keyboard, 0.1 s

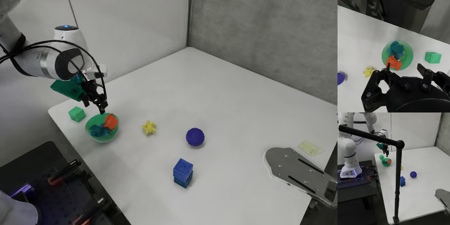R -317 539 596, -2 100 1, -87 -2 49, 88. Camera 705, 0 68 73, 100 0 0

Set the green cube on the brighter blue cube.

> a8 f1 w5
